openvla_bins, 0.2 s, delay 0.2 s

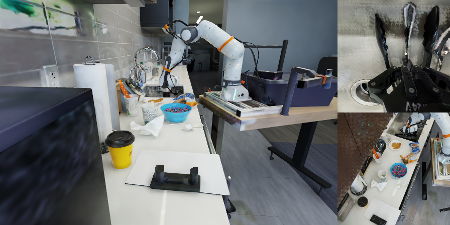R -22 -35 1663, 0 94 34, -4 34 -94, 10. Camera 380, 1 -94 -34

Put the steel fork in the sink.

128 128 128 128 128 128 7
